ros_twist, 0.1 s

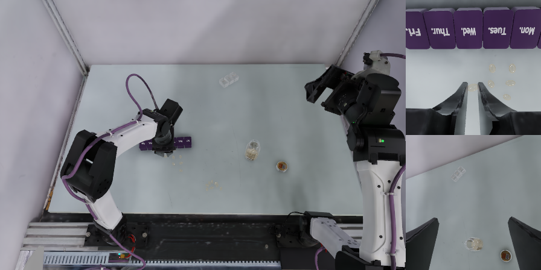R 303 -293 382, 95 5 -32, -8 -92 -37, 85. L 287 166 47, 27 5 -96, 5 -100 -4, 12. Camera -177 14 963, 51 2 -86, 1 -100 -1

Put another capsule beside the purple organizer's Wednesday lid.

right_twist: {linear: {x: 0.000, y: 0.000, z: 0.000}, angular: {x: 0.00, y: 0.00, z: 0.00}}
right_gripper: {position: 0.085}
left_twist: {linear: {x: -0.006, y: -0.006, z: -0.059}, angular: {x: -0.01, y: 0.00, z: -0.02}}
left_gripper: {position: 0.000}
